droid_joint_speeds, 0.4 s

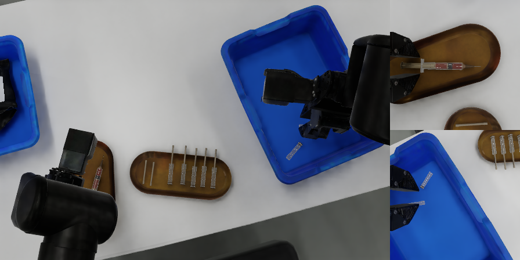R joints -59 -49 93 -93 -36 55 24, 385 -260 107, 3 7 -100, 92 -40 0, 20. L joints -15 5 -23 -75 -30 80 -39, 343 196 18, 0 0 -100, -47 -88 0, 26. Camera 255 -4 1021, 18 -5 -98, -25 -97 0

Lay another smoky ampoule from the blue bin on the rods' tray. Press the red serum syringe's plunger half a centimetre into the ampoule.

[0.13, 0.25, 0.27, 0.74, 0.32, -0.71, 0.18, 0.80, -0.02, 0.06, -0.06, -0.03, 0.21, 0.04, 0.14, 0.74]
